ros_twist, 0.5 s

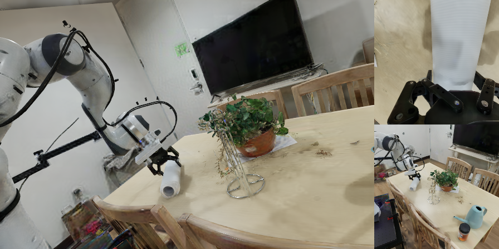R 509 365 27, 23 -17 -96, -80 53 -29, 82. Camera 167 -559 422, 47 86 -22, 76 -52 -40

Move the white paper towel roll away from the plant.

twist: {linear: {x: 0.000, y: 0.003, z: 0.002}, angular: {x: 0.00, y: -0.01, z: 0.00}}
gripper: {position: 0.046}
